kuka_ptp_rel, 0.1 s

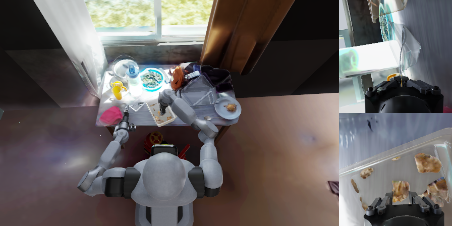R joints 0 81 -30 62 151 36 80, 591 24 24, 8 17 -98, -99 -10 -10, 35. L joints 56 -51 -5 -92 59 20 6, 638 286 54, 97 -2 -25, -24 16 -96, 4. Camera -119 0 1317, 48 -3 -88, -2 -100 2

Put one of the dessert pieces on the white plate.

R: PTP_REL {A1 0.54, A2 -0.48, A3 0.03, A4 1.08, A5 0.00, A6 0.70, A7 1.18}
R: GRIP(33.2)
L: PTP_REL {A1 0.02, A2 0.93, A3 -0.55, A4 -2.00, A5 -0.32, A6 0.35, A7 1.96}
L: GRIP(0.0)
